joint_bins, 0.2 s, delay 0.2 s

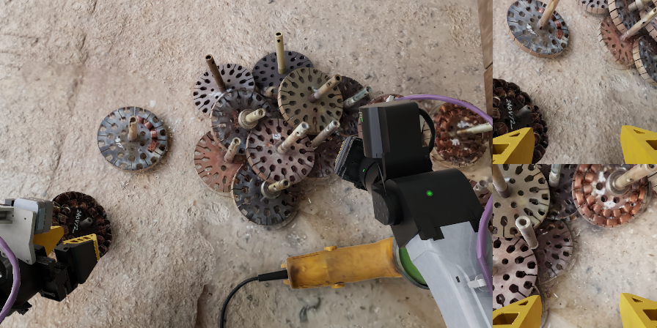R joints 16 87 75 -51 13 28, 361 -183 190, 49 -9 -86, -25 -97 -4, 50. L joints 32 42 47 -64 36 23, 195 257 203, 66 -28 -69, -13 -95 27, 55. Camera 145 -5 788, 30 3 -95, 9 -100 0

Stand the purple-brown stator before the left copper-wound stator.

133 138 139 130 112 124 136 110 139 137 130 122 134 128
